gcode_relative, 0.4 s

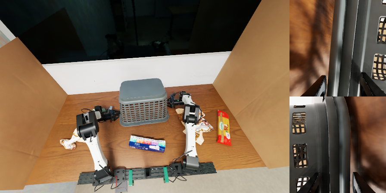R 538 -221 27, 22 92 -32, -9 -31 -95, 34. L 457 209 40, 33 -88 -34, 20 -29 94, 35. Camera -63 2 894, 63 -3 -77, -9 -100 -3

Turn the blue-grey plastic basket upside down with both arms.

T1 G91 G1 X0.3 Y-7.5 Z-0.3 A-1.9 B0.4 C-0.2 S41.0
T2 G91 G1 X-4.3 Y7.7 Z-2.2 A2.5 B0.9 C0.2 S41.3
